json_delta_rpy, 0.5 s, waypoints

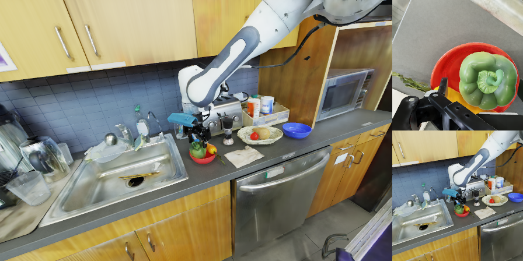R 614 313 91, -2 0 -100, 94 34 -2, 86. Camera 77 559 451, 82 -38 -43, -46 -88 -12

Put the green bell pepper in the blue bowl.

{"arm": {"position": {"x": 11.2, "y": -1.3, "z": -26.2}, "rotation": {"roll": -0.5, "pitch": -1.7, "yaw": 0.6}, "grip": 0.99}}
